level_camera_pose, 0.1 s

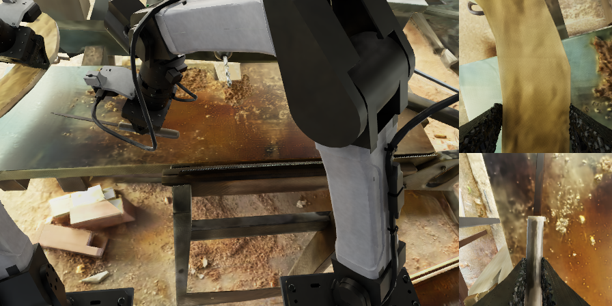R -143 478 389, -35 94 5, 18 1 98, 15. L -400 470 551, 7 91 41, 98 0 -19, 61. Camera 549, 4 82 57, 100 -5 0
R464620347465594505518501598015 L400618388507591541598500481061

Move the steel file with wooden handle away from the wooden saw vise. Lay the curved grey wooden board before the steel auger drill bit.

R460619351467593515544501590009 L400618388507591541598500482049
